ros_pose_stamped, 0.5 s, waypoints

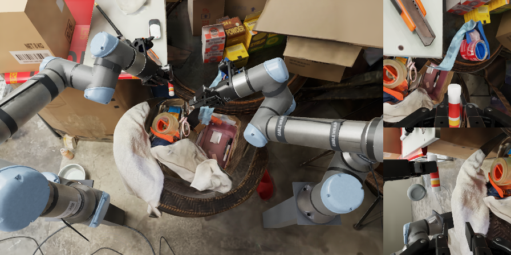R 303 -8 266, -7 82 -57, 5 -57 -82, 29. L 393 85 263, 13 -54 -83, 7 -83 55, 19. Camera -170 -14 1137, 40 2 -92, 1 -100 -1
right_pose: {position: {x: 0.3025, y: -0.0078, z: 0.2660}, orientation: {x: -0.886, y: -0.039, z: 0.020, w: 0.462}}
right_gripper: {position: 0.0292}
left_pose: {position: {x: 0.3929, y: 0.0853, z: 0.2627}, orientation: {x: 0.955, y: 0.053, z: 0.055, w: 0.285}}
left_gripper: {position: 0.0188}

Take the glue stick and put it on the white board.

right_pose: {position: {x: 0.3024, y: -0.0077, z: 0.2656}, orientation: {x: -0.886, y: -0.039, z: 0.020, w: 0.462}}
right_gripper: {position: 0.0286}
left_pose: {position: {x: 0.4523, y: 0.2155, z: 0.3314}, orientation: {x: 0.986, y: 0.094, z: 0.098, w: 0.093}}
left_gripper: {position: 0.0000}
